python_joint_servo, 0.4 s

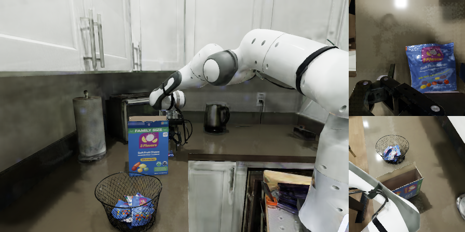R joints -31 68 -6 -58 14 113 29, 606 -392 18, -10 21 -97, 93 37 -2, 88. Camera 204 519 447, 36 -90 -23, -93 -37 0
arm.servo_j([-0.541, 1.187, -0.110, -1.006, 0.236, 1.979, 0.498])
arm.gripper.move(0.088)

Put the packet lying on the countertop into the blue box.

arm.servo_j([-0.538, 1.206, -0.106, -1.005, 0.241, 2.023, 0.498])
arm.gripper.move(0.087)
